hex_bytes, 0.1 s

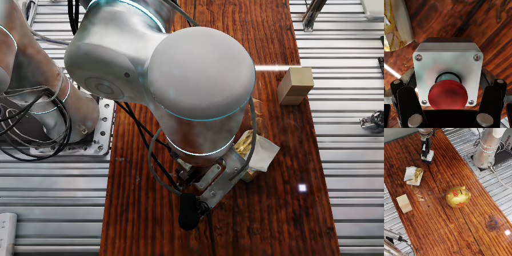R 17 621 140, 2 100 0, -70 2 -72, 72. Camera 725, -1 93 37, 100 1 0

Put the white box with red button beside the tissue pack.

80E8568837F57F0814A65
